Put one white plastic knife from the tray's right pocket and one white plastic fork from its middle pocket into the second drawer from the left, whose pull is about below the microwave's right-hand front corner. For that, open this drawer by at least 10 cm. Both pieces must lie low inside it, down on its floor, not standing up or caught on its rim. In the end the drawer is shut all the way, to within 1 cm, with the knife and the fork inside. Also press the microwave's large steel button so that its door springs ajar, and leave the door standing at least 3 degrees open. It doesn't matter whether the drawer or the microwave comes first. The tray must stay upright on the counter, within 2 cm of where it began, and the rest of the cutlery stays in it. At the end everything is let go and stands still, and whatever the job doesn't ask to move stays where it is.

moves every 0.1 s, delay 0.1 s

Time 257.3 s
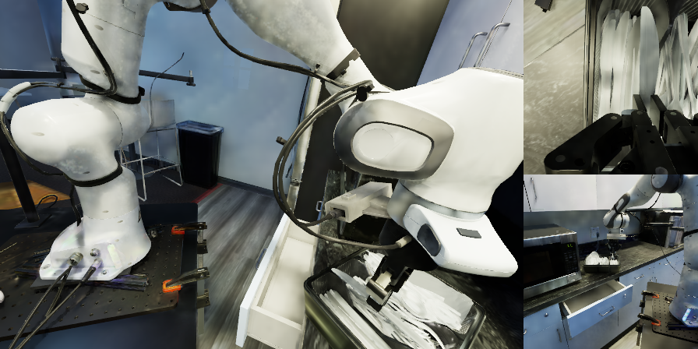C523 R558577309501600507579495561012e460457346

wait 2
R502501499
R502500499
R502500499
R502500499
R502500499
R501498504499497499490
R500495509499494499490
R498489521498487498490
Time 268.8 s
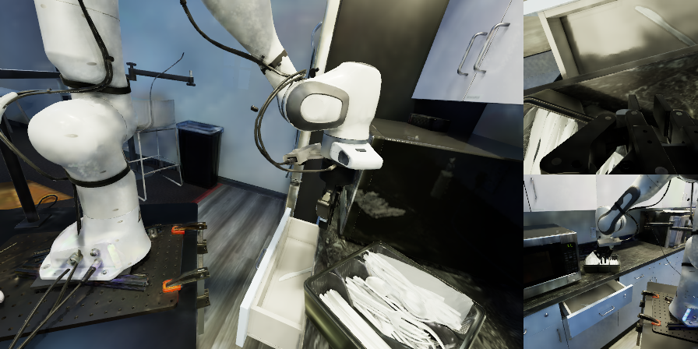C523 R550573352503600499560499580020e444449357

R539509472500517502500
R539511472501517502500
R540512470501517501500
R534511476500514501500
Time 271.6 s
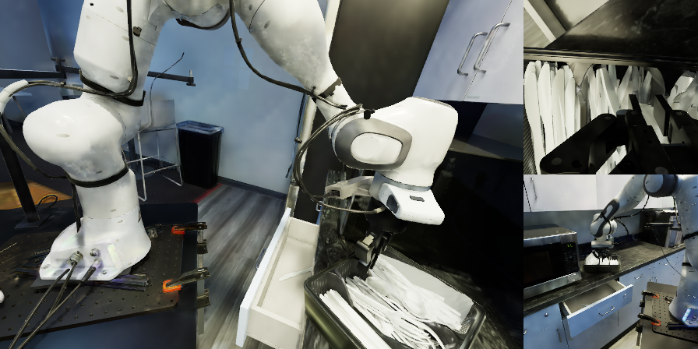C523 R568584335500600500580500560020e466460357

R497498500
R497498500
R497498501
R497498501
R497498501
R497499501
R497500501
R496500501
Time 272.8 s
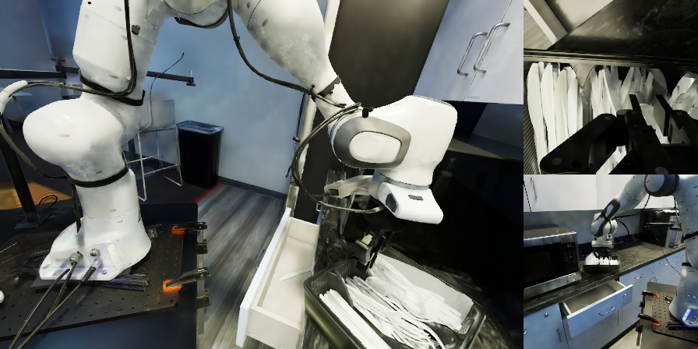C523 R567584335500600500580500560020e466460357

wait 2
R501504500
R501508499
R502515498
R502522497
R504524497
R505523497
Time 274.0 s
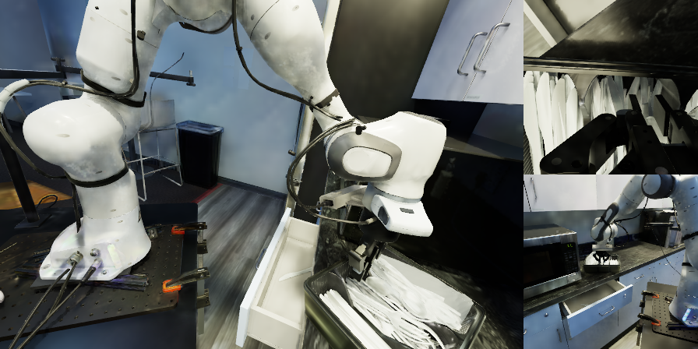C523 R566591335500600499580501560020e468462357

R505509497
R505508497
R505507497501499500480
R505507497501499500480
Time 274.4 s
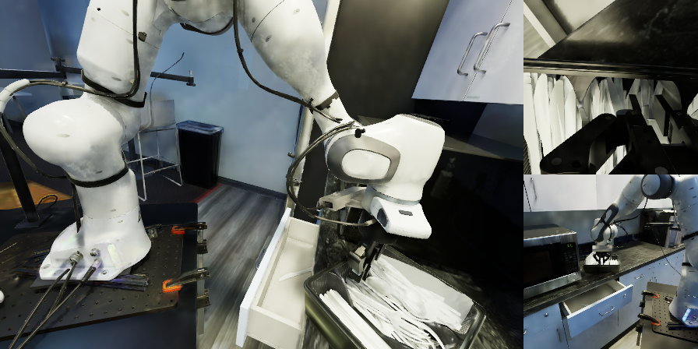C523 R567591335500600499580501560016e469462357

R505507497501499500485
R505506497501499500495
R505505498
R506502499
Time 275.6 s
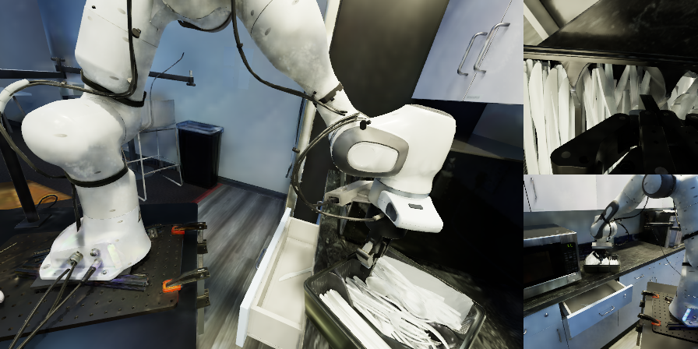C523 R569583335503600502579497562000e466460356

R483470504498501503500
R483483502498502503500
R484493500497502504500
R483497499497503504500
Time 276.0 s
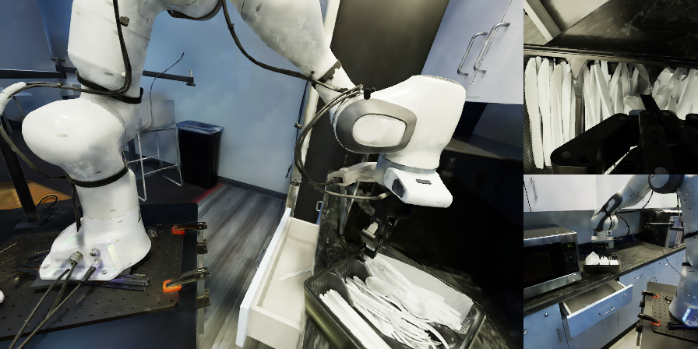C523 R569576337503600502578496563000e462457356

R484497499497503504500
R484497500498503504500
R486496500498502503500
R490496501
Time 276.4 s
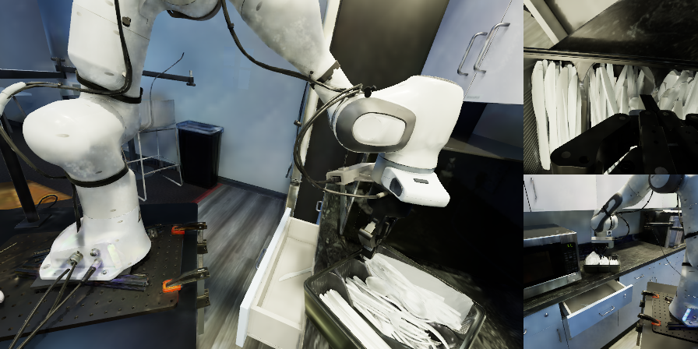C523 R567577336500600501579499561000e461457356

R493496500
R497497500
hold
hold
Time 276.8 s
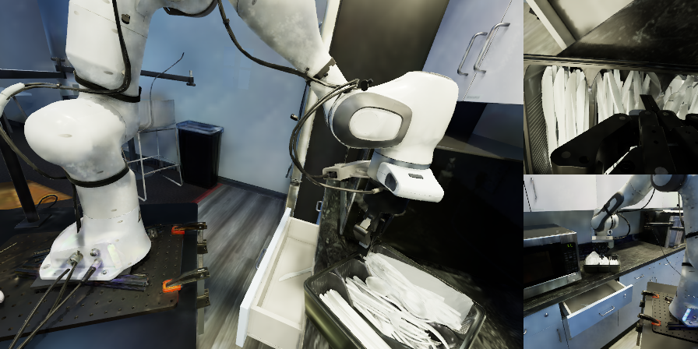C523 R565575337500600500580500561000e460456357

R501501500
R502502500
R502502500
R502501500
R502501500
R502501500
R502501500
R502501500
R502505499500499500518
R502508499500498500518
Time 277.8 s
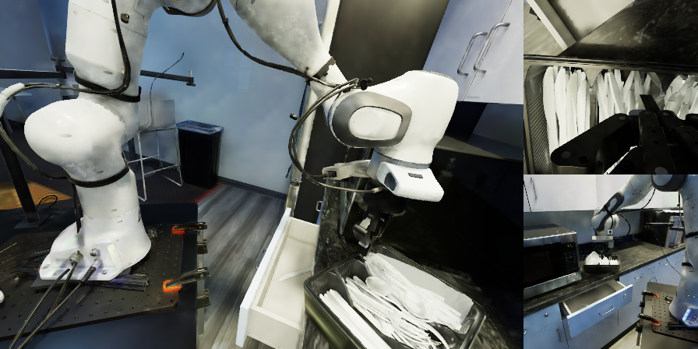C523 R565575337500600500580500561004e460456357

R503517497500496500514
R504524495500494499500
R506530494500493499500
R507533493501492498500
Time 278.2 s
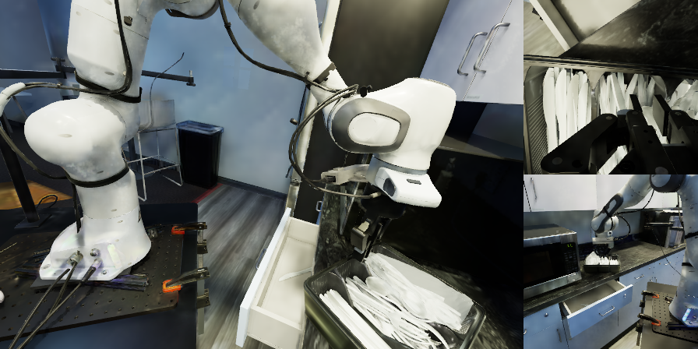C523 R564580336498600499578502563018e462457357

R507529494501493498500
R507523495502494497500
R507517498502496497500
R506514500503498497500
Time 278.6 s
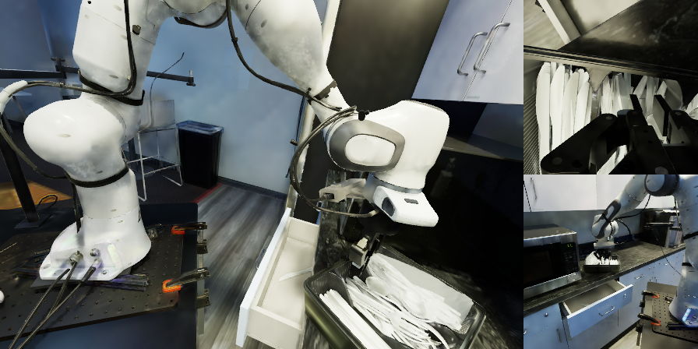C523 R564587334497600498574504567018e466460357

R505512501503498497500
R505512501503499497500
R505512501503499497500
R505512501503499497500
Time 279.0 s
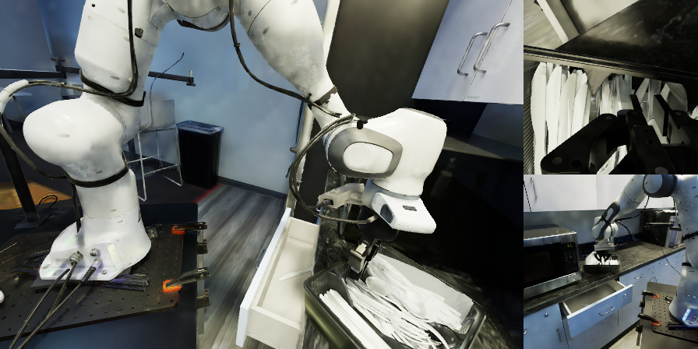C523 R564590334497600498574503567018e467461357

R505511501502499497500
R505510500502499497500
R505510500502499497500
R504509500503499497500
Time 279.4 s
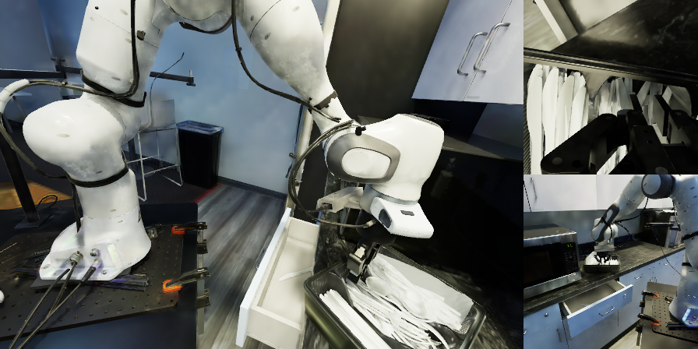C523 R564592334497600498574503567018e468462357

R504509501503499497500
R504508501503499497500
R505508501502499497500
R505507501502499497500
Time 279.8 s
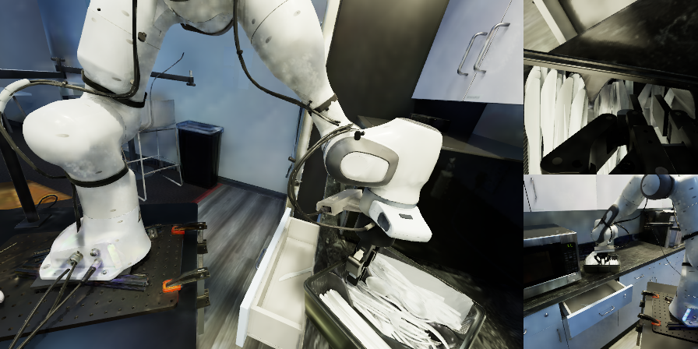C523 R564593334497600498574503567018e469462357

R506507499502499497500
R506507498502499497500
R507506497503499497500
R508505496503499497500
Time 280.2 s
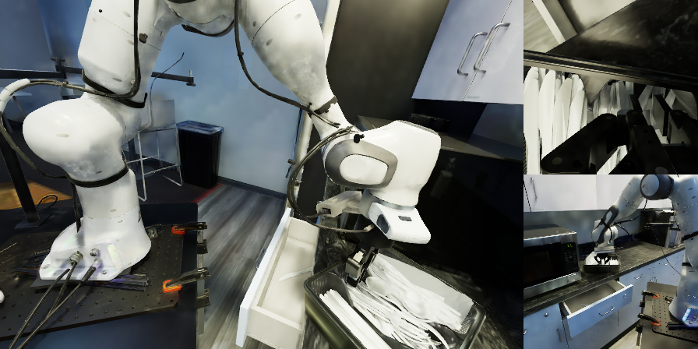C523 R564594334497600498574503567018e470463357

R508504497503499497500
R508504498502499497500
R508504499502499497500
R508504500502499497500
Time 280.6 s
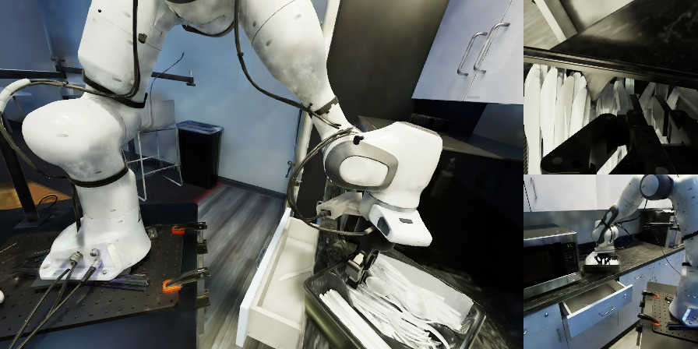C523 R565595333498600499574502568018e470463357

R507504499
R505503499
R503501499
R503499500
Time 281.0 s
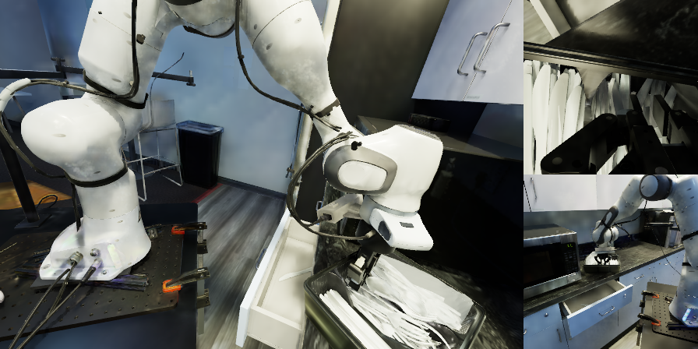C523 R566596333500600500573500568018e470464356

R502498501
R501498501
hold
hold
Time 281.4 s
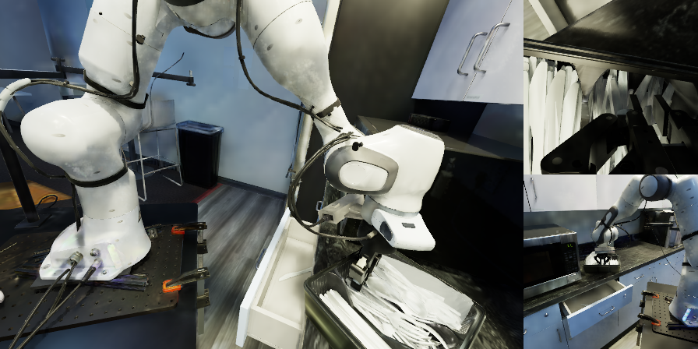C523 R567595333500600500573500568018e471464356

hold
hold
R500501500
R501502501
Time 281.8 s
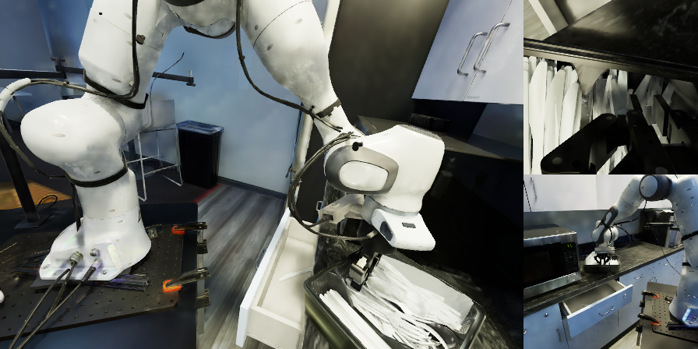C523 R567595333500600500573500568018e471464356

R501502501
hold
R501501500500500501482
R500501500500500501482
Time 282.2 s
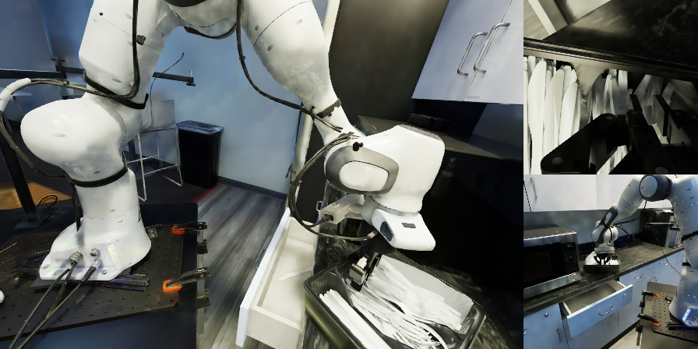C523 R567596333500600500573500568014e471464356

R500501500500500501486
R499501500500500501492
R499501501500500501492
R499500500500500501492
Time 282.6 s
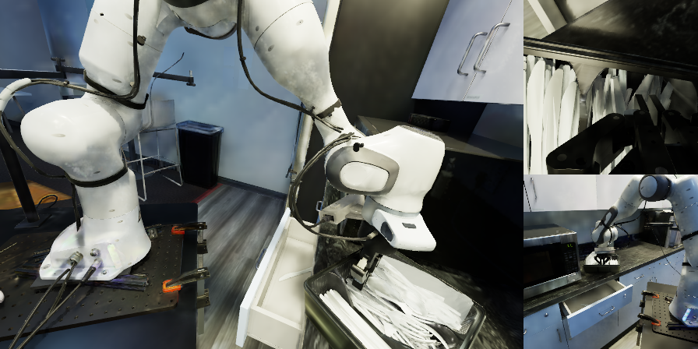C523 R567596333500600500573500568008e471464356

R499500500
R499500500
R499501500
hold
R498499500
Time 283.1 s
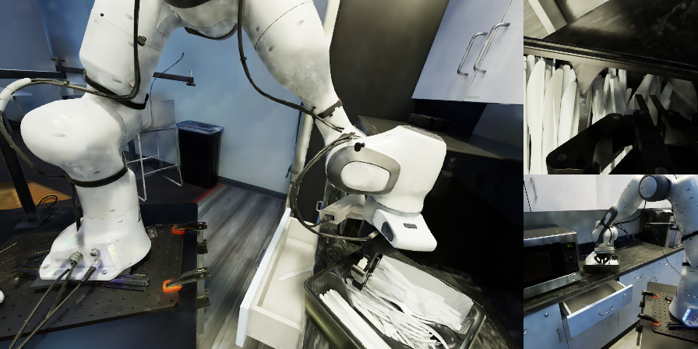C523 R567596333500600500573500568008e471464356

R497498500
R495494500
R493489499
R492480501
R490470502
R490454504
R490441506
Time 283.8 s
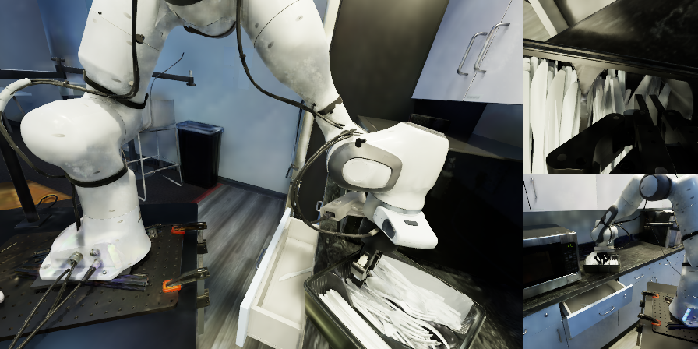C523 R566592334499600501573500568008e469462356

R490442506
R490448506
R490465503
R491480499498502500492
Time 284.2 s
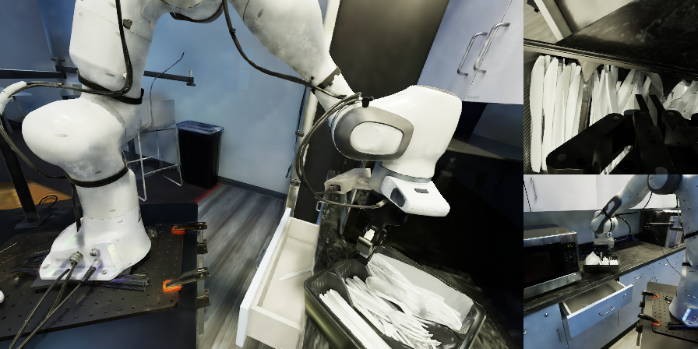C523 R566578337500600502572499569008e463458356

R491491497498502500492
R492496496497502500492
R492496496497502500492
R492496497497502500492
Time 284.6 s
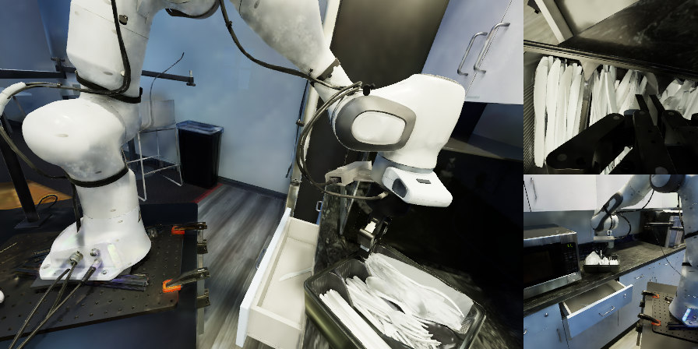C523 R566576336499600502572499569008e461457356

R493496498
R493496499
R495496500
R497497500
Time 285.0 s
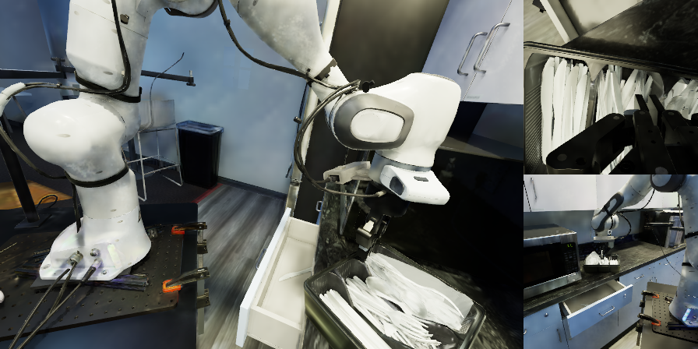C523 R564576336499600500573501568008e460456356

hold
hold
R502501500
R503502500
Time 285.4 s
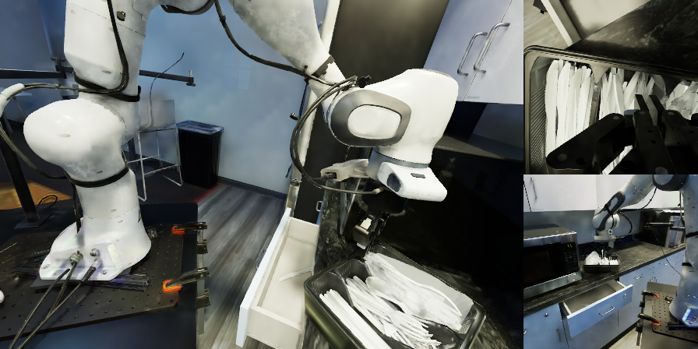C523 R563575336499600500573501568008e459455356

R503502500
R503502500
R503502499
R503502499
R502502499
R502502499
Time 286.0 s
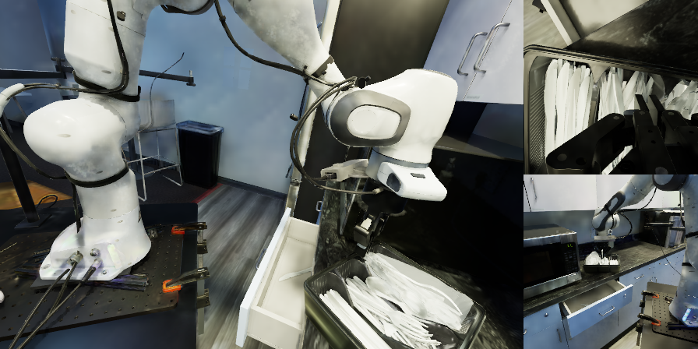C523 R564575336500600500573500568008e459455356

R502502500
R501502500
hold
hold
hold
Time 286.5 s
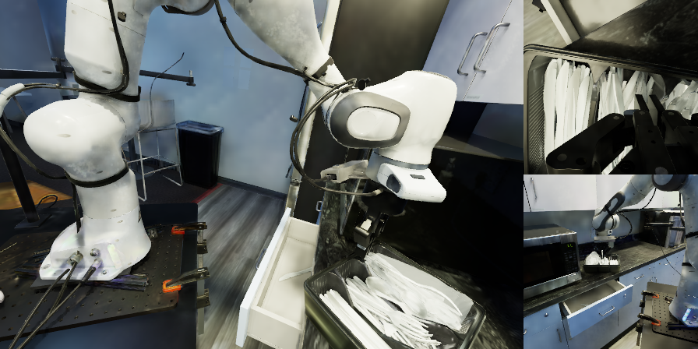C523 R564576336500600500573500568008e459456356

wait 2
R499499501500497500492
R497498501500494500492
R490497502500487500492
R484496504500481499492
R477495506500475499492
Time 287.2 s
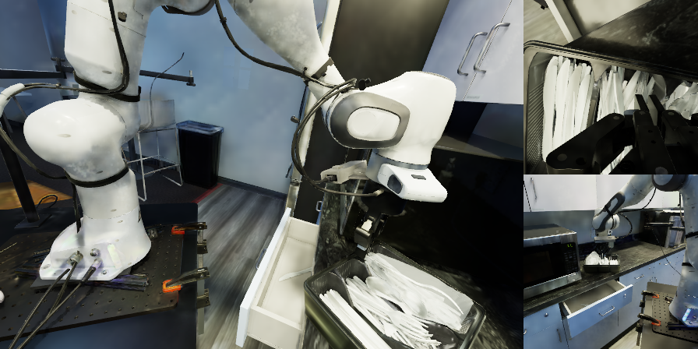C523 R563576336499600499568501573008e458455356

R472493507500472499492
R468491508500471499492
R467490508500470499492
R467490508501470499492
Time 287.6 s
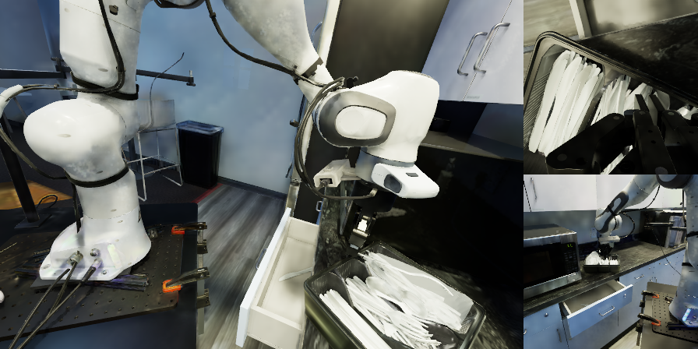C523 R557575337500600497547503588008e454453356

R467491508501470499492
R467491508500470499492
R468492508500469499492
R469494510500469499492
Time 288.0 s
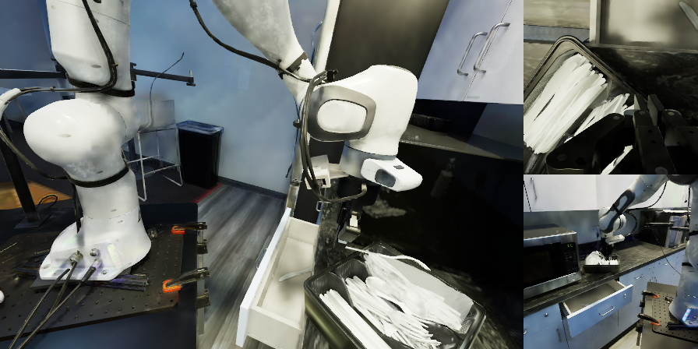C523 R550574339500600497520503598008e447450355

R471495513500469499492
R473498516500470498492
R475500519500470498492
R475502521500470499492
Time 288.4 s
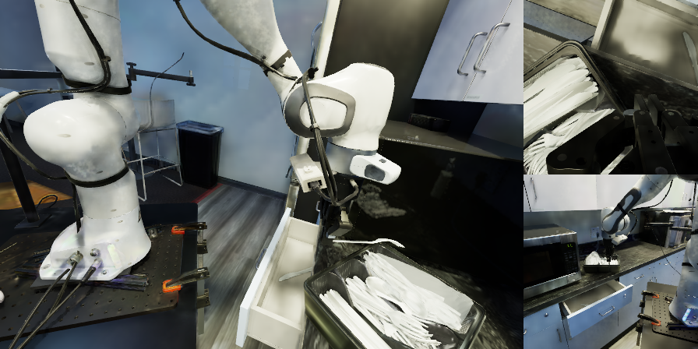C523 R544575343501600496492504600008e442448355

R476502522500469499492
R477502523500469499492
R478502522500469498492
R478502522500470498492
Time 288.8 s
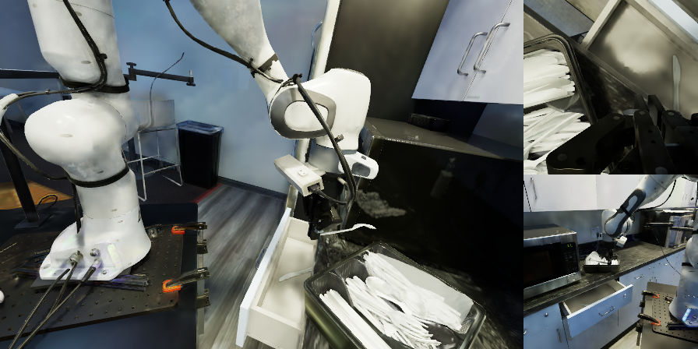C523 R539577350502600496464504593008e438447355

R477501522500470498492
R478505521500470499492
R479508521500470499492
R483520519499473498492
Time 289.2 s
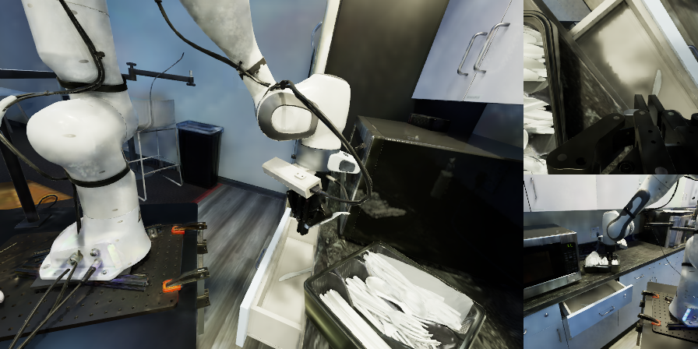C523 R534580356503600497439505579008e436447356

R487530517499475498492
R490529513500481499492
R493536511500483500492
R497540511500484500492
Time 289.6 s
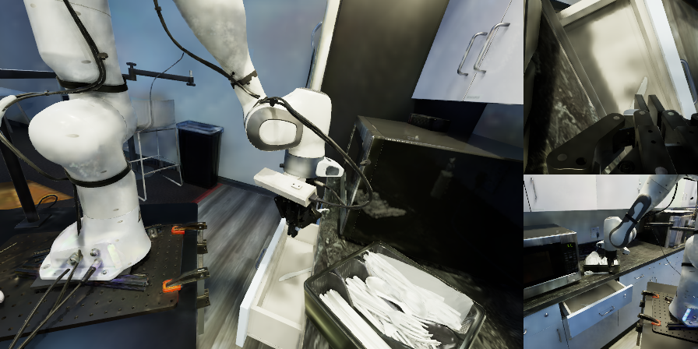C523 R530588360505600497425506566008e439447357

R499541511500485500492
R499545512501486500492
R499548512501487500492
R500540509501490500492
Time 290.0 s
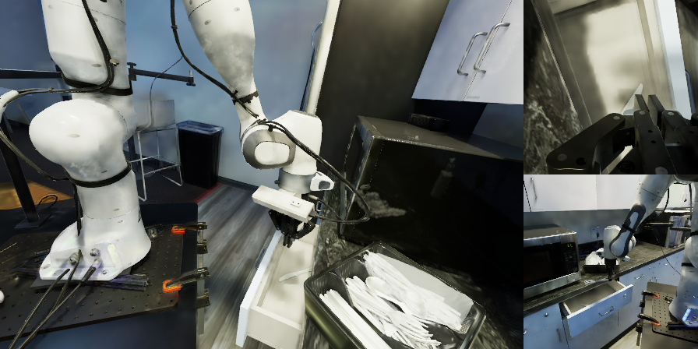C523 R530600363506600497417507555008e448451360

R501539506501493500492
R503538503501495501492
R506538501501498501492
R508539499
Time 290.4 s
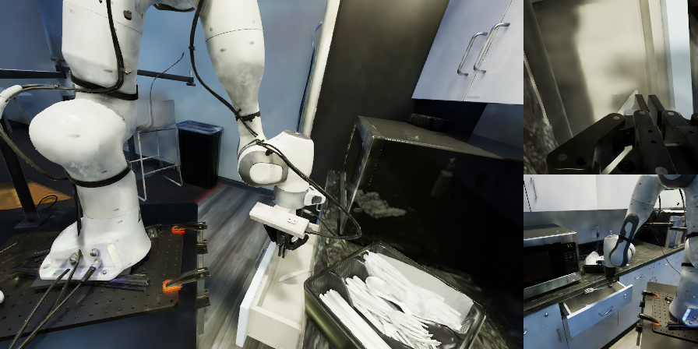C523 R528612365505600497414506550008e458456363

R511535498502504501492
R512531498502508500492
R513523497503514500492
R514515498503520499492
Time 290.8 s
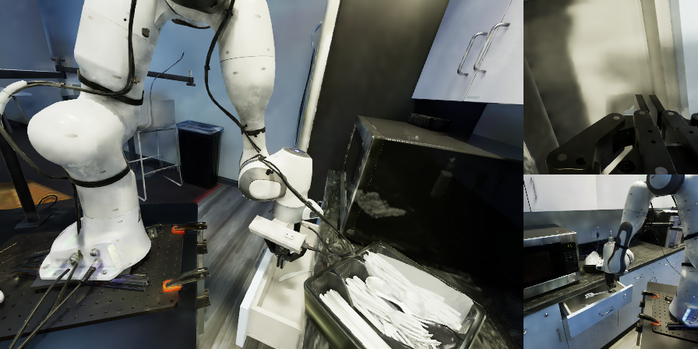C523 R529621364504600497417505555008e466461364

R513510499503525499492
R513506500503528499492
R513508500502529499492
R513510500502529499492
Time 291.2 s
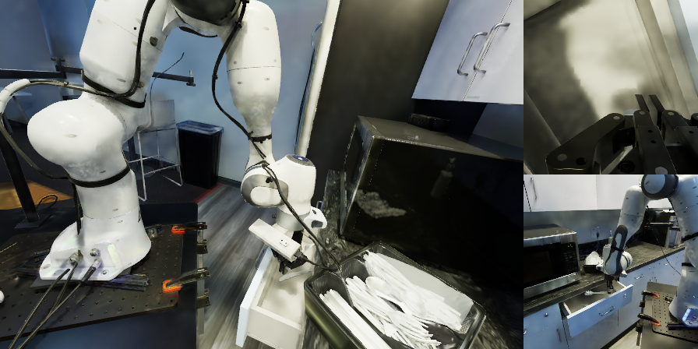C523 R532624363504600498433505574008e470464365

R513516500502529498492
R514520498502529497492
R515525497501529497492
R515527497501529497492
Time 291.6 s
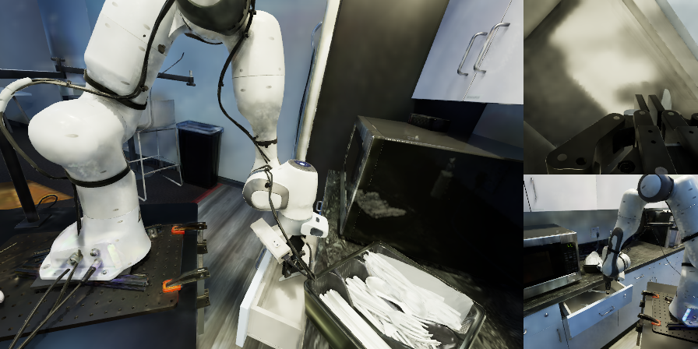C523 R534628362506600498457504590008e474468367

R514530500501528499492
R512529501502525499492
R510524502502519500492
R508521502502515500492
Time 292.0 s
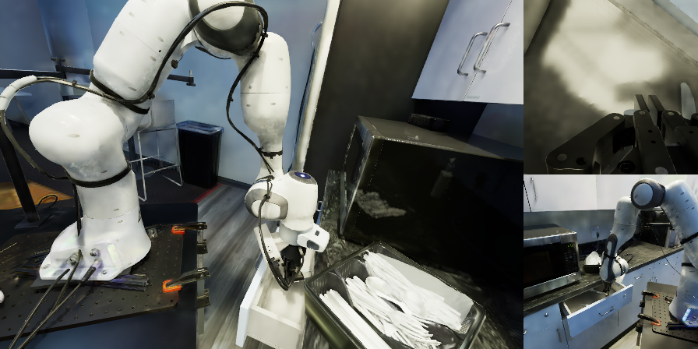C523 R536635362506600497479504598008e479473369

R506518502502513501492
R505515503502511501492
R504514503502510501492
R504513504502509501492
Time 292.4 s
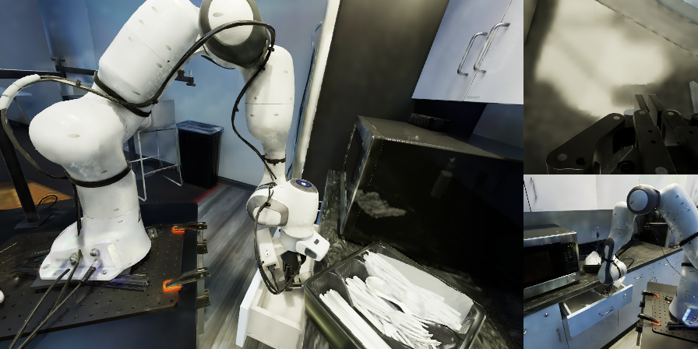C523 R537640361505600497489504599008e482477370

R503510504502507501492
R503510504503507501492
R502510504503507501492
R502509504503506501492
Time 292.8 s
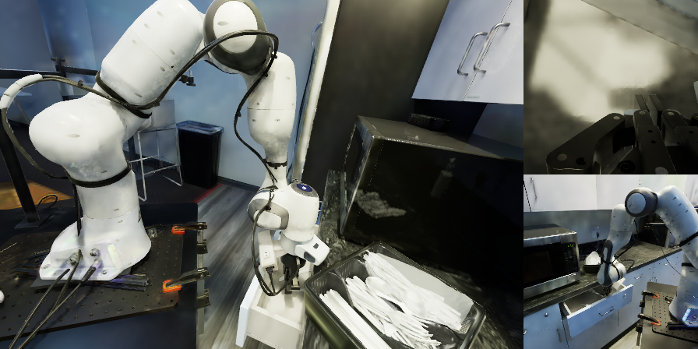C523 R537642362504600497494503600008e484480370

R502507503502505501492
R503504502502504501492
R503503502502503501492
R503502502502503501492
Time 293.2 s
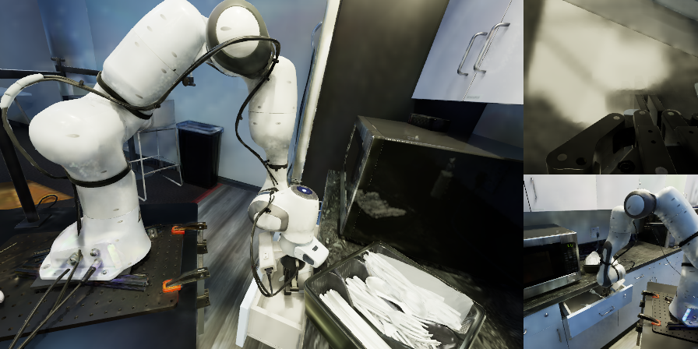C523 R537643362504600497496503600008e485481370

R502501502502503501492
R501501502502502501492
R500501503
R499501502
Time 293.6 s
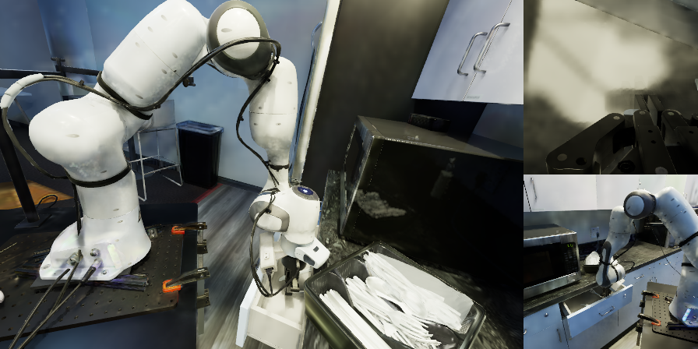C523 R538644362504600498499502600008e485481370

hold
hold
hold
hold
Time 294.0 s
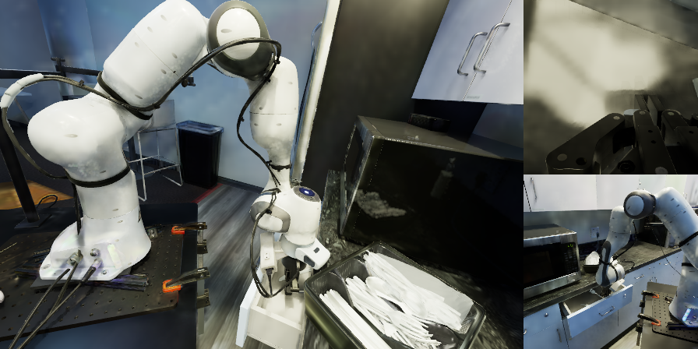C523 R538644362503600499499501600008e485481369

hold
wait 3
R500499499500499500514
R500499500500500500512
R500499499500500500511
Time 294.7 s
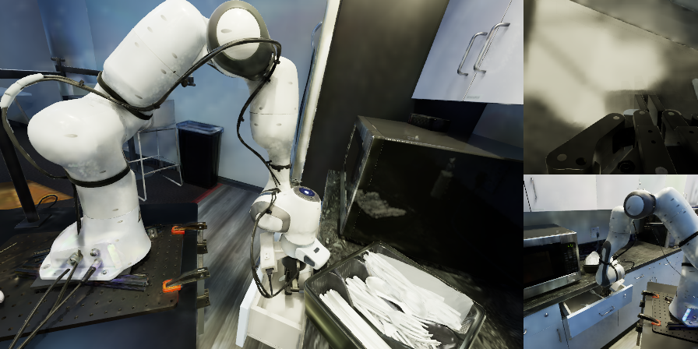C523 R538644362503600499499501600018e485481369

R500499500
R500499500
R500499500
R500499500
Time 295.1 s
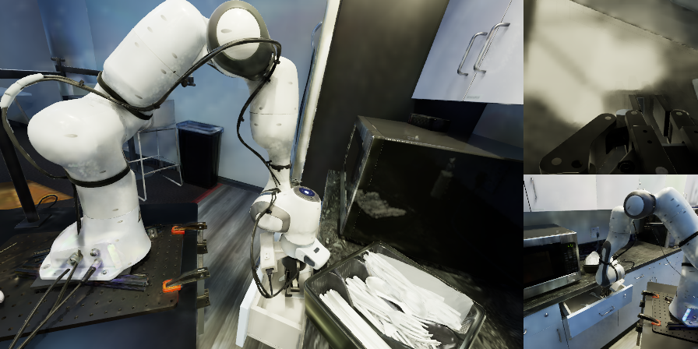C523 R538644362503600499499501600020e485481369

R500499500
R500499500
R500499500
R500499500
R498494500
R497489501500499499500
R494475502501498499500
R490462503501497499500
R486446504501497499500
R483434504
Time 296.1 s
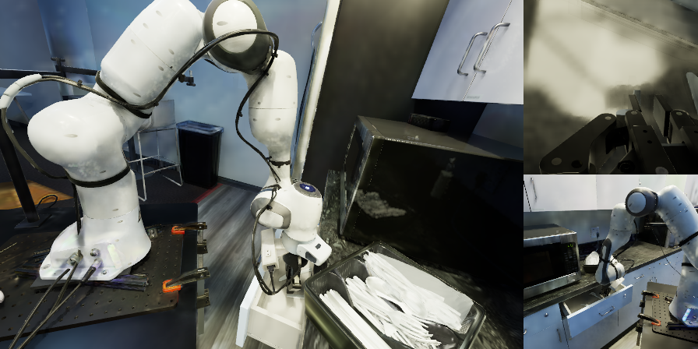C523 R539638363504600500497500600020e480476369

R479426507
R475422512
R464428521
R455436529
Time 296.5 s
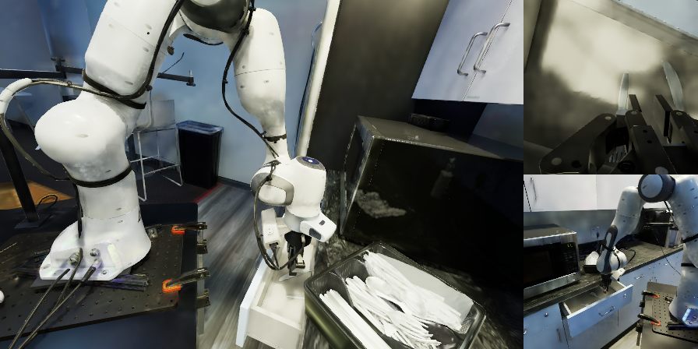C523 R536618366505600501494500600020e467463370

R448457532500501500480
R445474533500502500480
R446486530500502500485
R461493519499502499495
